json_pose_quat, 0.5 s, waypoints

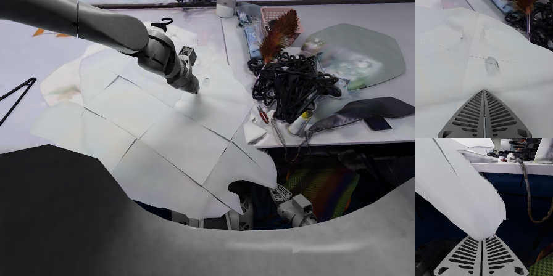R 98 -257 -115, 84 31 -45, 34 -94 -1, 0. L 437 82 121, 49 -21 -85, -41 -91 0, 0. Base. Head 0 60. Camera -110 26 653, 50 1 -86, 0 -100 -1
{"right": {"position": [0.098, -0.257, -0.115], "rotation": [0.096, -0.840, -0.145, -0.515], "gripper": 0.000}, "left": {"position": [0.437, 0.082, 0.121], "rotation": [0.055, 0.940, -0.200, 0.270], "gripper": 0.000}, "base": [0.000, 0.000, 0.000], "head": [0.000, 1.042]}

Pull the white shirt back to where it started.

{"right": {"position": [0.089, -0.266, -0.111], "rotation": [0.094, -0.840, -0.145, -0.515]}}
